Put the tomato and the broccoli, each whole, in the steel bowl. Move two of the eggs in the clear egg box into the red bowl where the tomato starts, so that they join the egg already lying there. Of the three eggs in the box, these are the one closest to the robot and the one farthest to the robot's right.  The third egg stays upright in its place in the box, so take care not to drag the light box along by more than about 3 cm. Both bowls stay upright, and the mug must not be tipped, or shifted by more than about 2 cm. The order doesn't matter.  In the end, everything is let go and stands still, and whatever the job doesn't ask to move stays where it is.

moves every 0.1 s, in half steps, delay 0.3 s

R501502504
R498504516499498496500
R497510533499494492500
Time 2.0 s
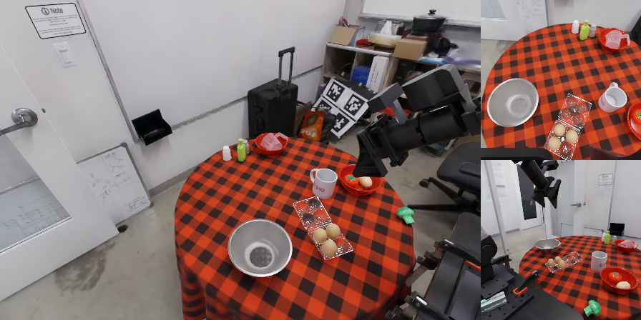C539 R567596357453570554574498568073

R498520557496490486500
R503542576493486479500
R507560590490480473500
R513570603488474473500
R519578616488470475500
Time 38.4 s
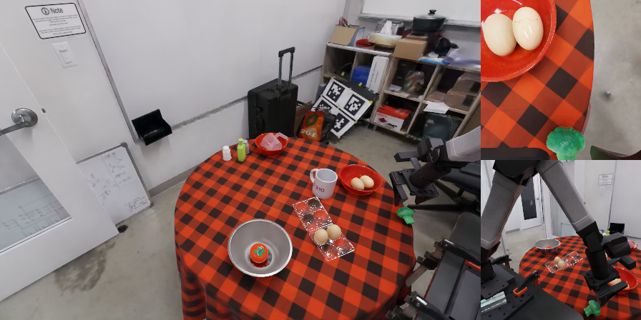C539 R641673391499594534600499508075

R510530488495502497500
R511526492495502497500
R511528492495504497500
R511530490495504497500
R511530492497502496500
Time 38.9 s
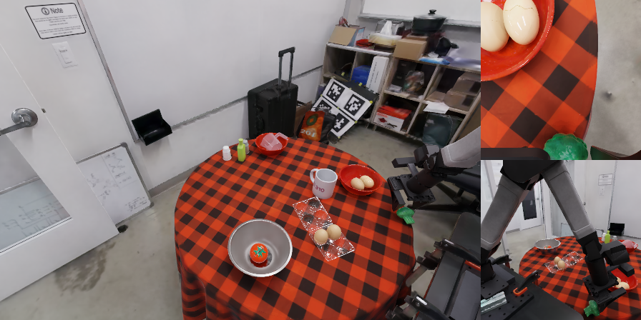C539 R641679391499594533600499508075

R511524490495502497500
R510520488495504497500
R511516490495504497500
R511512492495504497500
R511512492495504497500
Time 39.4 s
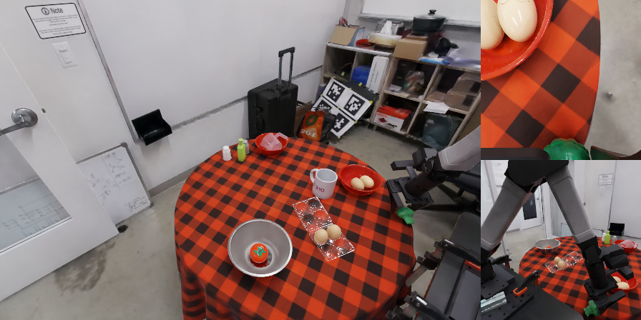C539 R641682391499594533600499508075

R511512492495504497500
R509510495
R506504499
hold
R501498504
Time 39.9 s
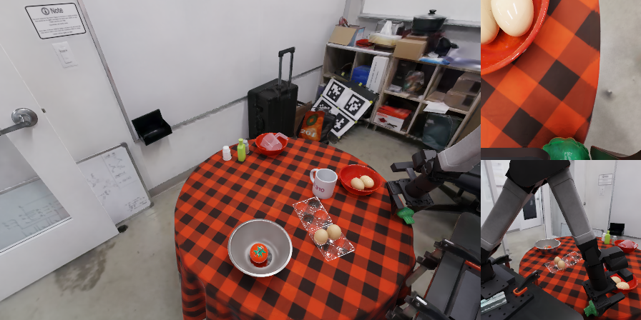C539 R641684390500595532600498507075

R501498504
R501498504
R499498504
R501498504
R501498504
R501498504
R501498504
R499498504
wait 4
R500500500500500500460
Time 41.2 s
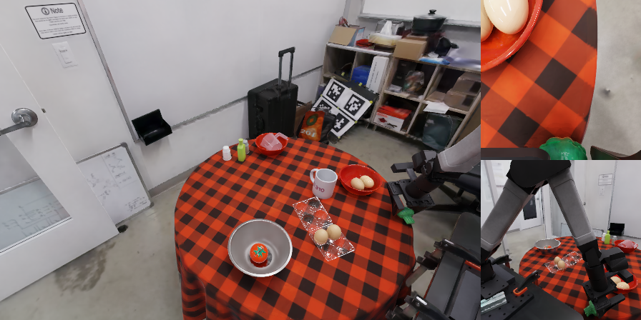C539 R642684390501595531600497507075

R500500500500500500460
R498500500500500500460
R500500500500500500460
R500500500500500500460
R500500500500498500460
hold
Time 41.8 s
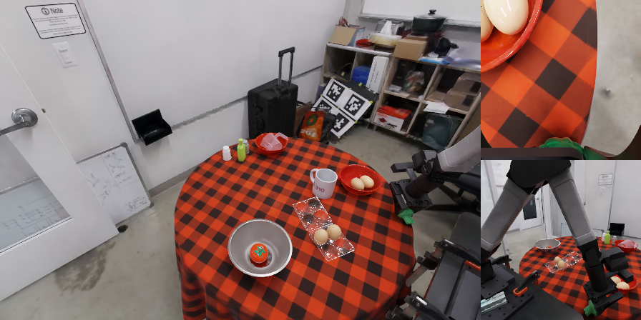C539 R642684390501595531600497506054

hold
R501484506
R502468512
R500442514504496499490
R497418519508494499490
R486396516514490500490
R477382524520486499490
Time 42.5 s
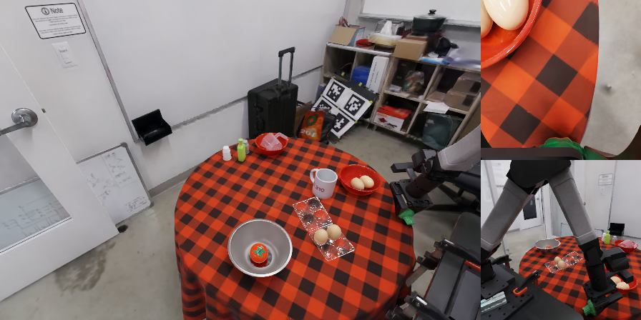C539 R642684388500596527600498506054

R459390512520482501490
R440408493514480502490
R447444484507482503490
R463470483503488504490
R482486488503492504490
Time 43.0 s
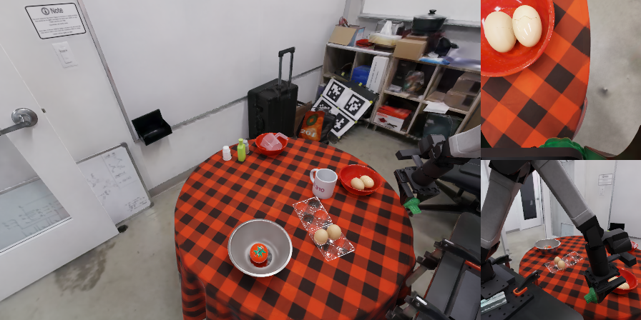C539 R640667390500595531600497509054

R488488488502494502490
R488488488502494502490
R488486488502494502490
R491486495504496501490
R494486501504496501490
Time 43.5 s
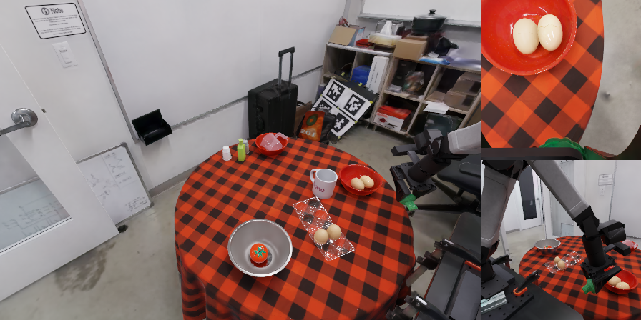C539 R635664389498595532599498514054

R496492503
hold
hold
hold
R485480494502496500490
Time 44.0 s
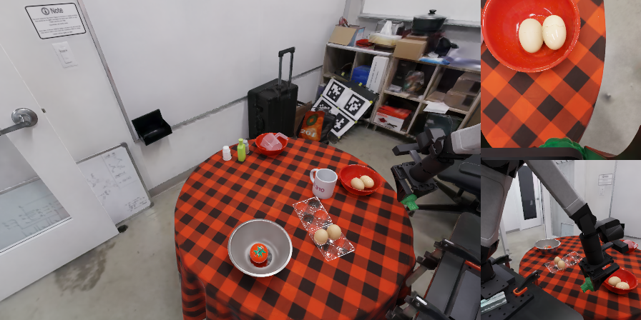C539 R635662388496594533599498515054

R470458490502494500490
R447450486504490501490
R434454490507490503490
R426470481505490503490
R421484471501492504490
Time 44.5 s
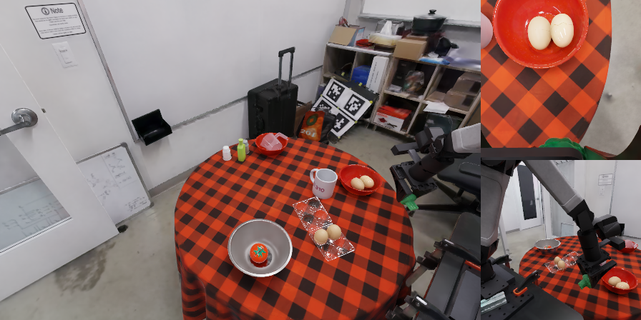C539 R631658386495594533598498519054

R421492469501492504490
R421492473501492504490
R424492477503492504490
R424494481505492503490
R424496481505492503490
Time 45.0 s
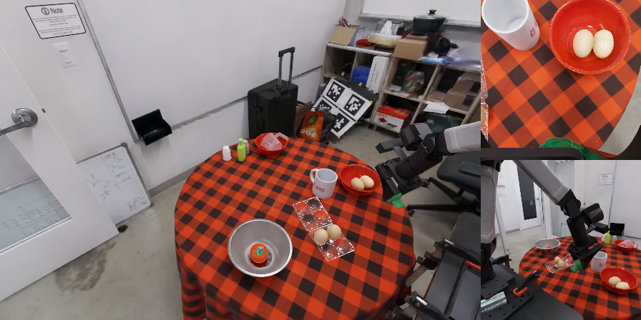C539 R614652382489593535595499532054

R424498479505492503490
R424498479505492503490
R424498481507492503490
R424500481506492501490
R426500481506492501490
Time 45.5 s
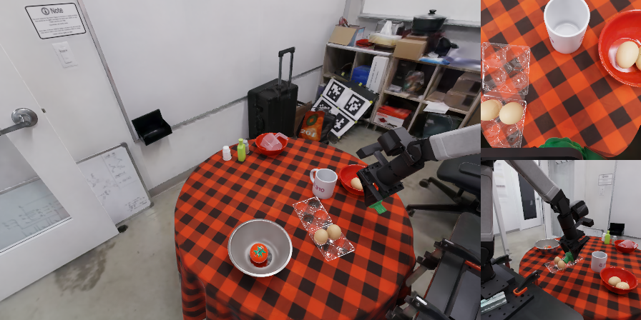C539 R596651376481591536589501545054

R426500481506492501490
R427502483506492501490
R427504483504492501490
R425506485504492501490
R422506489504490501490
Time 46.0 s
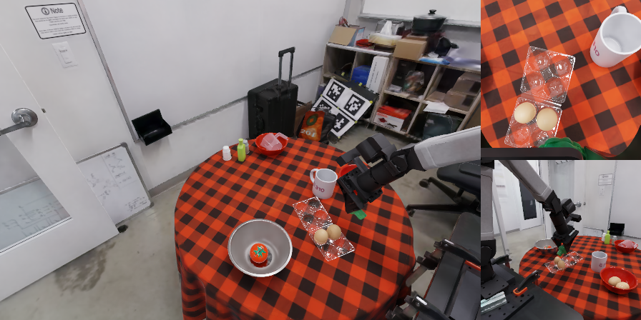C539 R578650370473589536582502557054

R418508494506490501490
R415506498507490503490
R413506499507490503490
R411506499507490503490
R411508497507490503490
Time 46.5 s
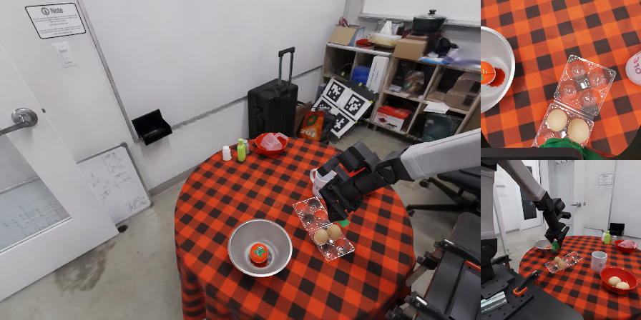C539 R562650363465587534573502569054

R410510495506492501490
R410512495506492501490
R409516497506492501490
R411518497507492503490
R411524497507492503490
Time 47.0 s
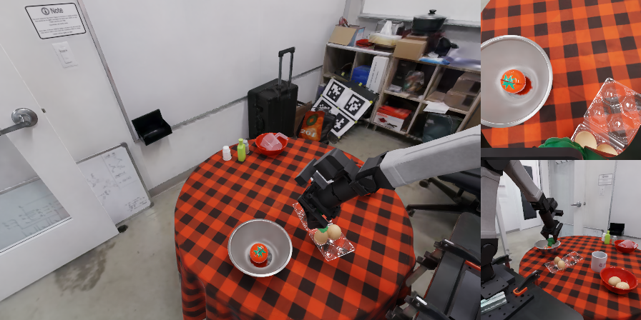C539 R545650358458585532562501578054

R412528495506494501490
R412538495504494501490
R414546494504494501490
R423558497504494501490
R435568499504496499490
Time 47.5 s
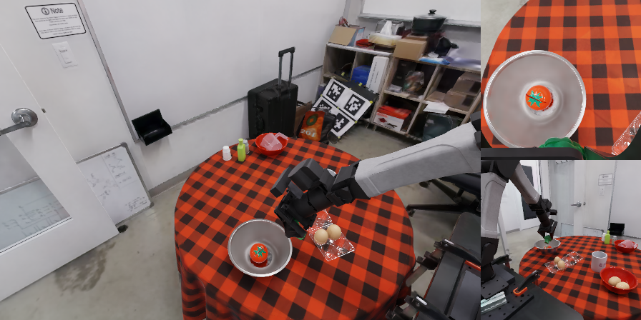C539 R527652353452583530552499585054

R456556504
R473558510504500497490
R478554515
R480556515504500499490
R487558510
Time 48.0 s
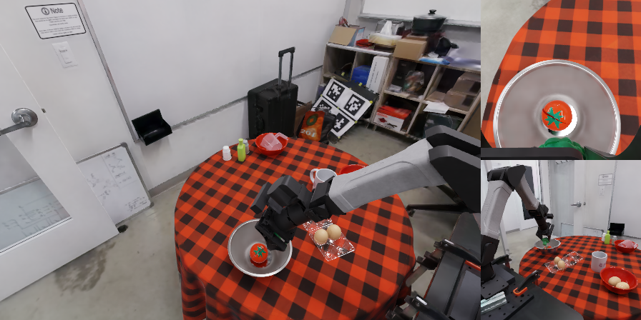C539 R515661349449582527546499589054

R489546510
R491540509
R489538510
R491540509
R495544509
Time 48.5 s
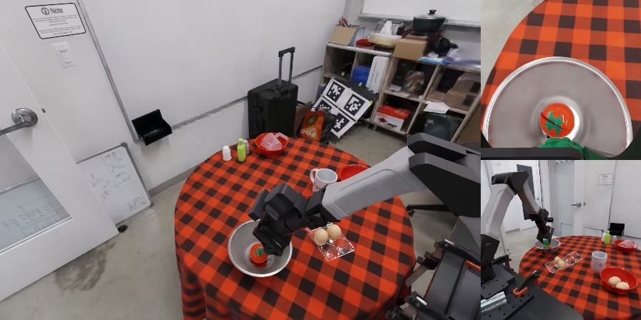C539 R513667350448581527545499589054

R495544509
R495546509
R497542508
R497536507
R497530507
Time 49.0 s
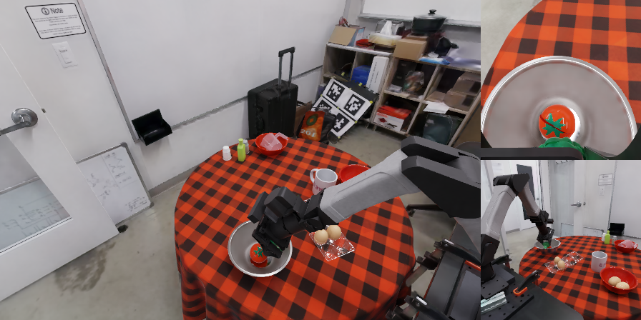C539 R513670350448581527545499590054

R497528508
R497528508
R497528508
R499524506
R497510507
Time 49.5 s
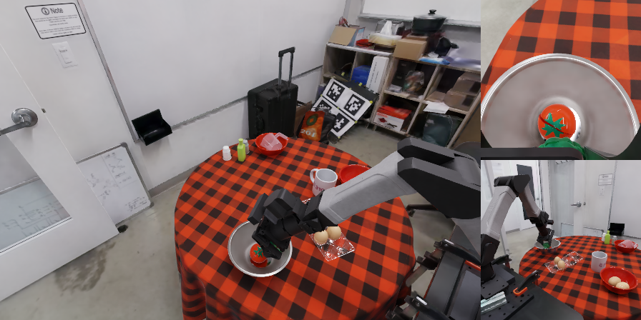C539 R513672350448581527544499590054

R493498507
R491494507
R496496503
hold
R504504497
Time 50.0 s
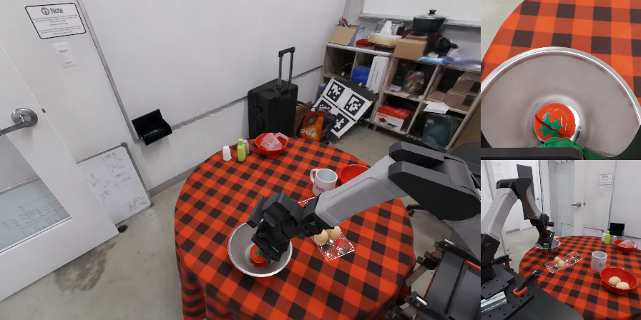C539 R513675351449582528545498589054

R504504497
R504504497
R504504497
R504504497
R504504497
R504504497
R504504497
R504502497500500500517
R504502497500500500517
R506480497500500500516
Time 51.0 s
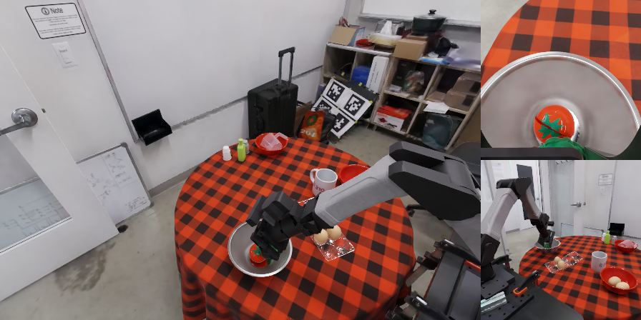C539 R512674351449581529545497589054

R508460497
R517436493499498496500
R520406497500496500500
R525384508503492504500
R535382517505490505500
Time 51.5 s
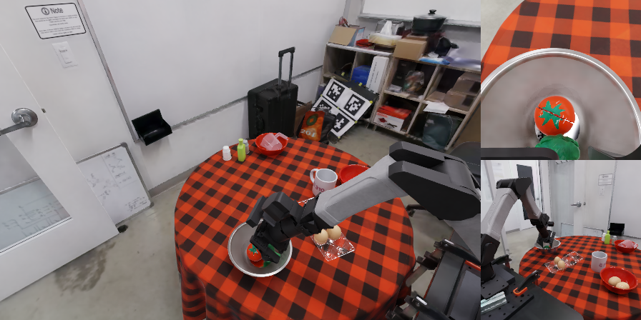C539 R514675350451583527545497589069

R554404522503486504500
R573430530500486498500
R584454536499484494500
R582462534499482496500
R576464533499480496500
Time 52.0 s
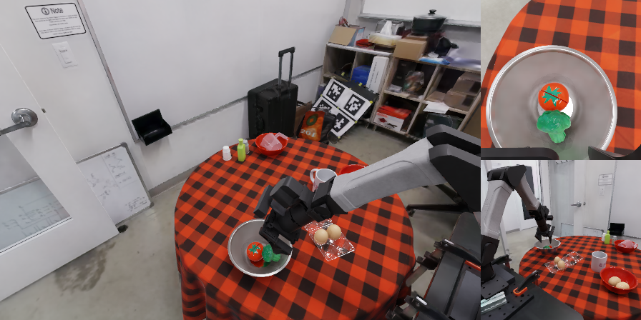C539 R522662350454585524541496591069

R574464534499480496500
R570464536500478498500
R572468536500478498500
R574472536500478498500
R574474536500478498500
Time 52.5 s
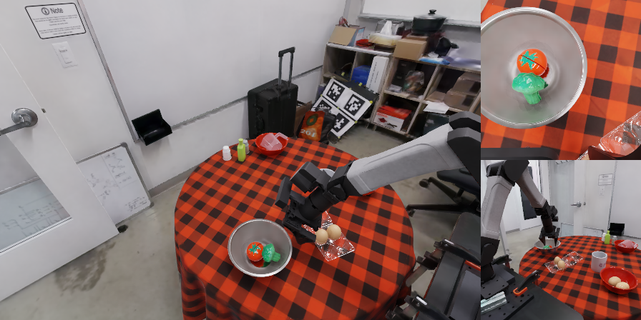C539 R539661356461590518533496594069

R574476536502478498500
R570478536502478498500
R547476528504482501500
R538480525505484503500
R535484521503486504500
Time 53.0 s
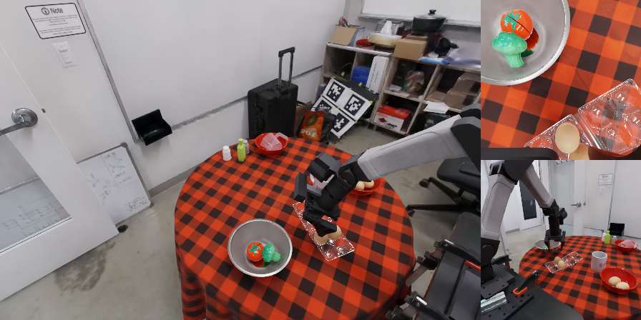C539 R556662363467594510524498597069

R541488518500488502500
R535488515500492502500
R527496508500492502500
R521502503500494502500
R521506503
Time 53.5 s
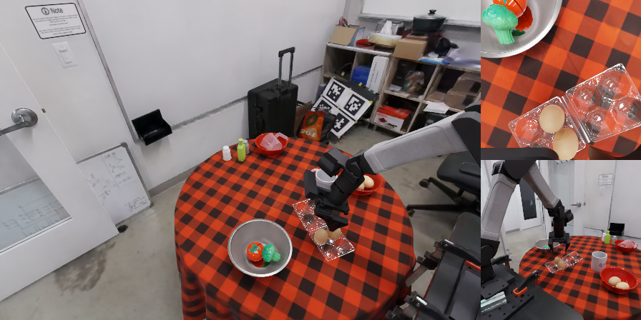C539 R564663367469595508516497599069

R517506506498496502500
R517508506
R517512506
R517516504496498501500
R516514500
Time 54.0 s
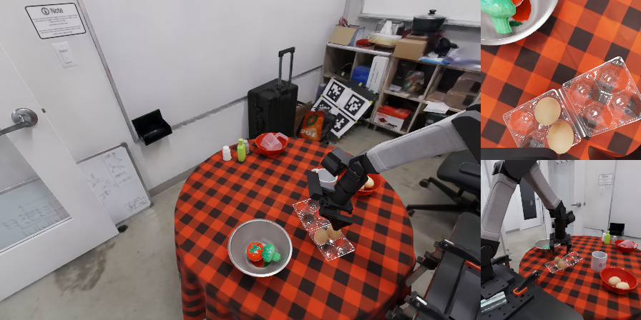C539 R567664368469595508513496599069

R512510498
R510504499
R508502499
R508502499
R508502499
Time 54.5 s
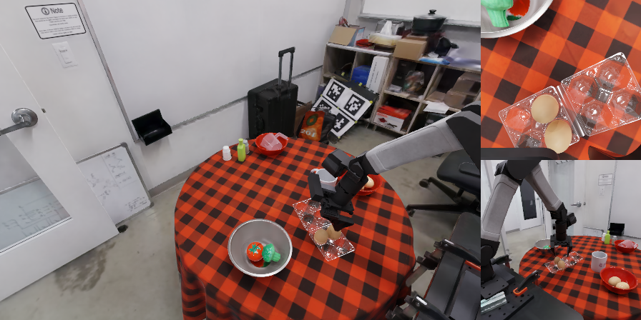C539 R568666369470595507512496599069

R508502499
R504500499
hold
hold
hold
R504518497
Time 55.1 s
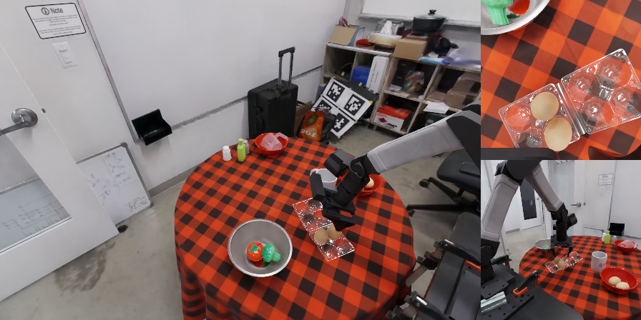C539 R570666369469595506512498599069

R505534495
R507538493
R509540491
R505532495
R502528498
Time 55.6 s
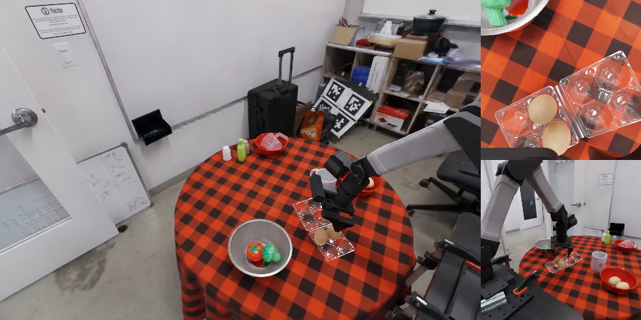C539 R569669369468594507512497599069

R504524497
R504518497
R502516498
R502518500
R502520500
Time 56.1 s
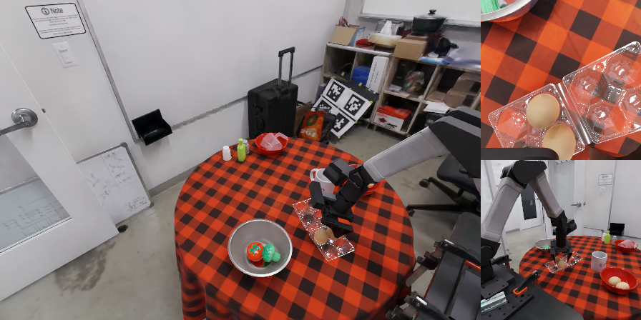C539 R570675368468595506512497599069

R504520497
R504514497
R502508498
R502504500
hold
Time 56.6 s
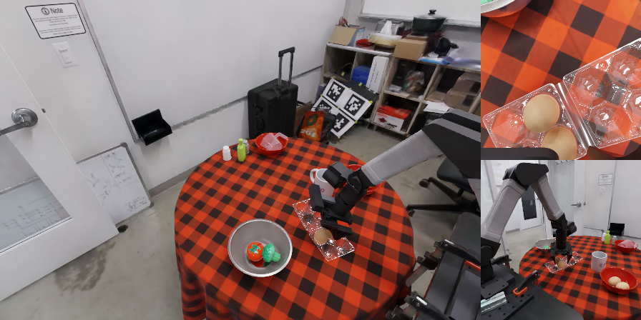C539 R570677368469595506512498599069

R502504500
hold
hold
hold
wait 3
R500500500500500500460
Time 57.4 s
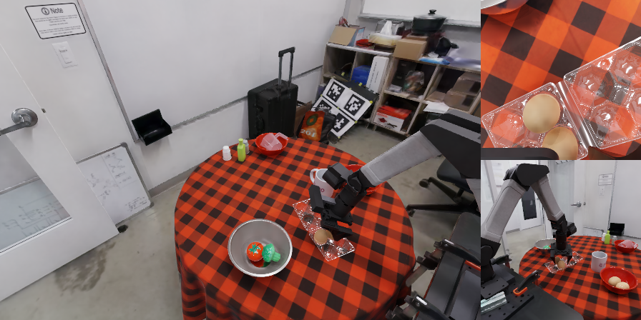C539 R570678368469595506512498599069

R500500500500500500460
R500500500500500500460
R500500500500500500463
R500500500500500500464
R500500500500500498464
hold
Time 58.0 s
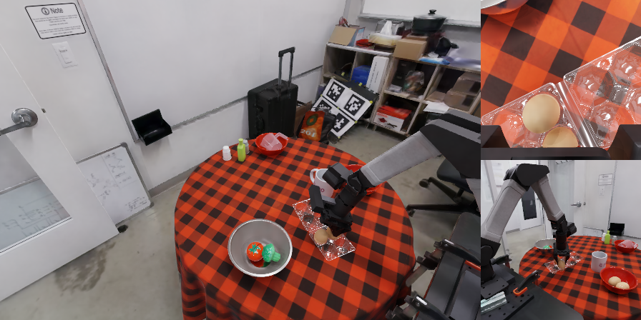C539 R570678368469595506512498599037

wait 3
R498488502
R497476505
R493476509
R490476514507500503490
R487476518509500505490
R487476518509500505490
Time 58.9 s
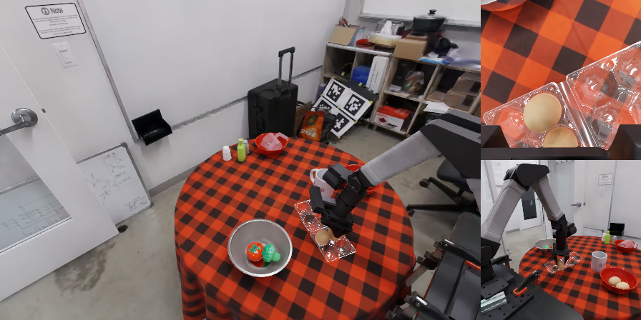C539 R571678367470595503512500599037

R487476518509500505490
R487476518509500505490
R487478518509500505490
R487478518507500503490
R490480516507500503490
R492484513
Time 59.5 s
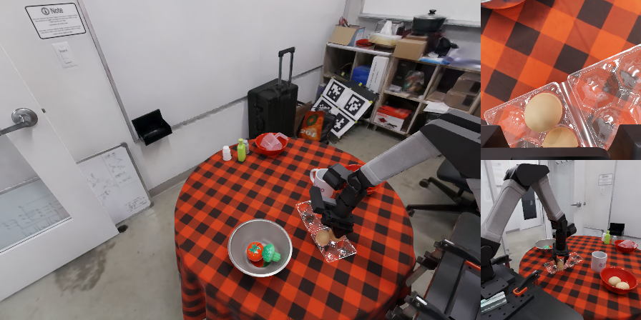C539 R572678366471596503512501599037

R495490507
R498496502
hold
hold
hold
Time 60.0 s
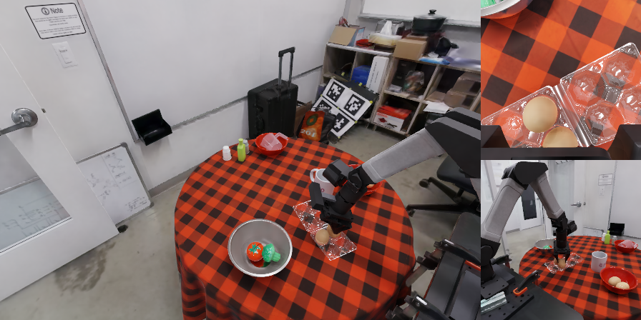C539 R570675369469595506512497599037

R498484500
R496468503
R495442507
R494424511
R504420524505500503490
R511426537507500503490
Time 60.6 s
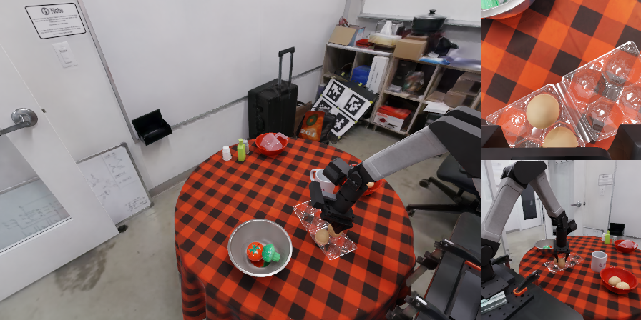C539 R571673368470595505512499599037

R526448553507500503490
R540462565
R545478572504500501490
R543486574504498501490
R541500571502496502490
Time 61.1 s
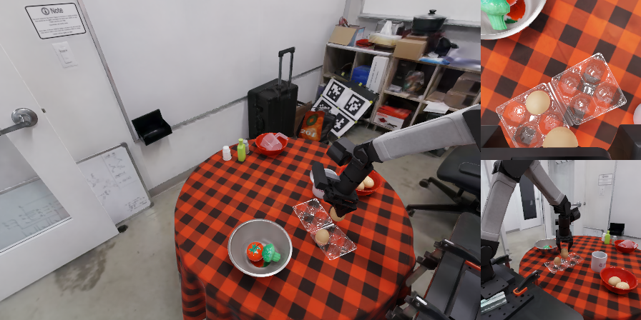C539 R572657374470595508513496599037

R544518566498496500490
R546534562496496499490
R545540560494496499490
R541540561496496501490
R540538563
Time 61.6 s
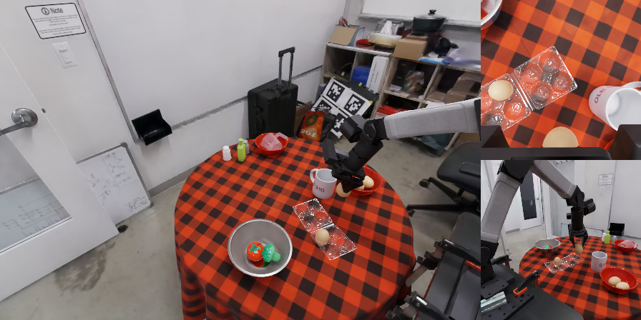C539 R581649392469594516516489598037

R542540563496496503490
R542544565496496503490
R542550563494496503490
R542554563494496503490
R539562561494496503490
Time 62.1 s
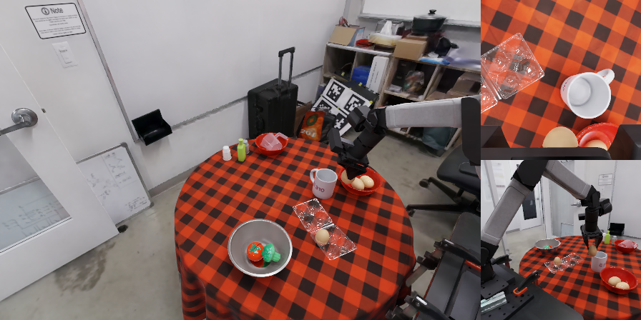C539 R590649407469593520517485597037

R539568559494496503490
R536582553494496503490
R533590546494498503490
R521584521490498501490
R513588504488496502490
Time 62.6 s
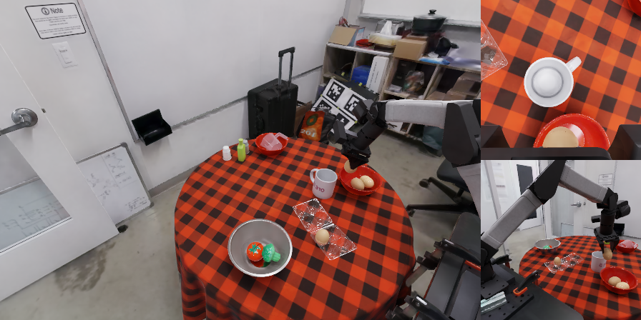C539 R598651423469592524518481597037

R506588497490496503490
R506590497492496503490
R507588495490498503490
R508582483486498502490
R507582481486500502490
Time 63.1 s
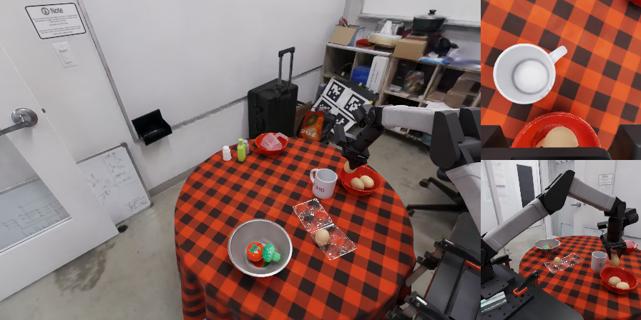C539 R602659430469592525517479596037

R506576485488498504490
R506576483488498504490
R505582479486498502490
R507584477486500502490
R507586477486500502490
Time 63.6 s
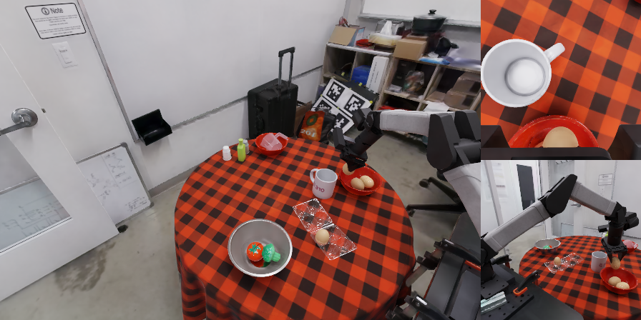C539 R602663431469591526517479596037

R506580475486500502490
R507578469484500502490
R507576467482500503490
R509576464482500503490
R507576465482500503490
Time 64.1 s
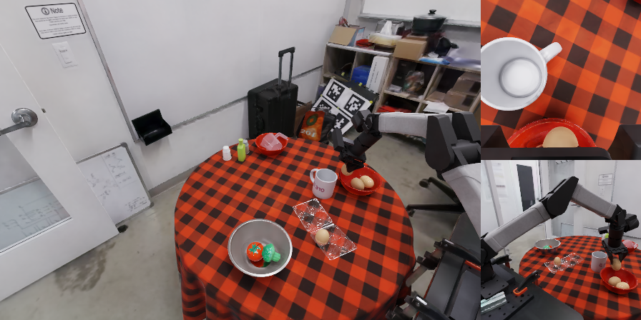C539 R602665433469591528517477596037

R509576464482500503490
R507566469484500500490
R505542479490498499490
R499512494
R497492505
